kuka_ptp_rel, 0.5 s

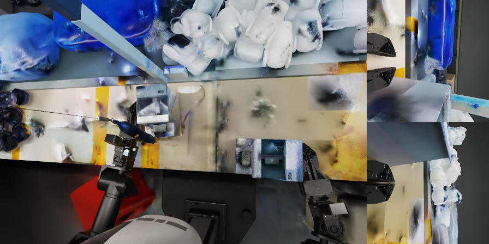R joints 40 -32 -1 -77 -41 -43 24, 281 -417 27, 96 17 -22, 16 -98 -7, 0. L joints 22 10 -5 -95 11 -8 0, 445 212 31, 96 -11 -24, -10 -99 5, 19. Camera 309 -210 849, 7 27 -96, 2 -96 -27

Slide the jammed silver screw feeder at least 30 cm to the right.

L: PTP_REL {A1 -1.47, A2 4.06, A3 -4.73, A4 2.33, A5 3.92, A6 -3.01, A7 4.69}
L: GRIP(18.3)
